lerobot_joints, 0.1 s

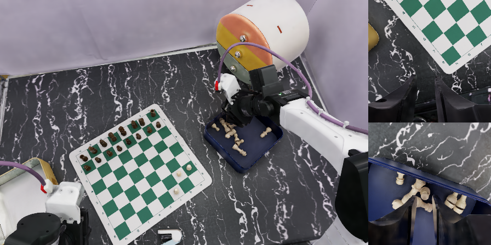R joints 7 113 76 -25 -26 -36, 438 -199 59, 39 48 -78, 77 -63 0, 22. L joints -26 49 47 -54 -6 -9, 183 230 154, 56 -14 -82, -25 -97 0, 24. Camera 144 2 754, 39 -7 -92, -18 -98 0
{"right_j1.pos": 6.9, "right_j2.pos": 112.5, "right_j3.pos": 76.3, "right_j4.pos": -24.5, "right_j5.pos": -26.0, "right_j6.pos": -36.0, "right_grip.pos": 24, "left_j1.pos": -25.9, "left_j2.pos": 49.3, "left_j3.pos": 46.9, "left_j4.pos": -54.3, "left_j5.pos": -6.1, "left_j6.pos": -9.4, "left_grip.pos": 26}

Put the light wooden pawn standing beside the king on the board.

{"right_j1.pos": 6.9, "right_j2.pos": 113.1, "right_j3.pos": 76.1, "right_j4.pos": -23.7, "right_j5.pos": -26.0, "right_j6.pos": -36.2, "right_grip.pos": 24, "left_j1.pos": -25.9, "left_j2.pos": 49.3, "left_j3.pos": 46.9, "left_j4.pos": -54.3, "left_j5.pos": -6.1, "left_j6.pos": -9.4, "left_grip.pos": 28}
